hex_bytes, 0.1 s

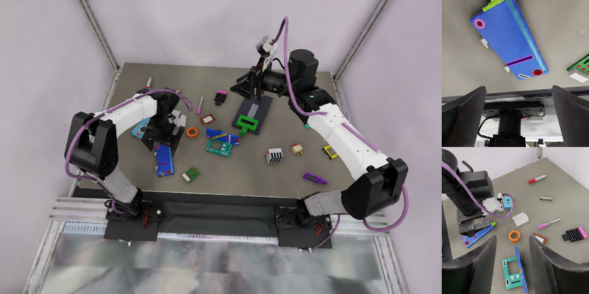R 59 521 515, -88 15 46, 48 15 86, 40. L -213 785 423, -5 100 -2, 97 5 -25, 83. Camera 869, 1 87 49, 100 -2 0

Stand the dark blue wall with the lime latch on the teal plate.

8008008008008008008A67F07E782B8007E279C0CC
